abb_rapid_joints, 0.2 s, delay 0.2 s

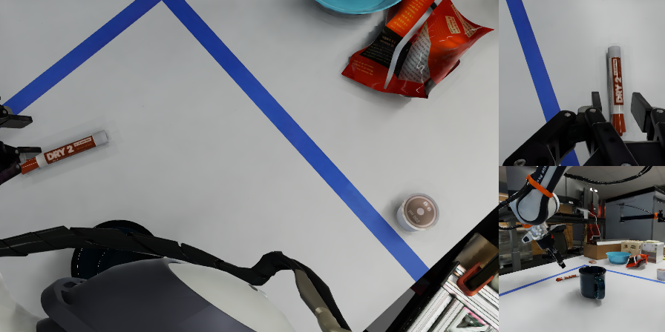R joints 23 33 -17 -105 -18 119 -42, 575 -14 77, -23 -44 -87, -87 50 -2, 36. Camera 240 -27 887, 13 -16 -98, -76 -65 0
MoveAbsJ [23.1,33.2,-17.2,-104.6,-18.2,119.2,-41.7], vmax, fine, tool0;
g_MoveTo 36.4;

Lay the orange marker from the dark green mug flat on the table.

MoveAbsJ [23.5,30.1,-16.9,-105.1,-18.3,115.5,-43.0], vmax, fine, tool0;
g_MoveTo 35.9;
